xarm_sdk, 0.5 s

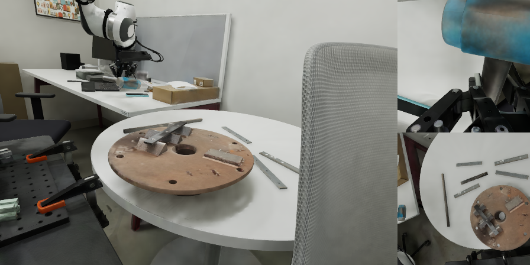R 498 601 133, 5 32 -95, -99 -12 -9, 27. Camera 150 -499 298, 57 75 -34, 81 -58 9
arm.set_servo_cartesian([497.7, 601.1, 133.0, -174.5, 17.8, -81.2])
arm.set_gripper_position(271)

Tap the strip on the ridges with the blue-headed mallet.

arm.set_servo_cartesian([519.7, 667.8, 43.1, -164.5, 17.4, -74.1])
arm.set_gripper_position(0)
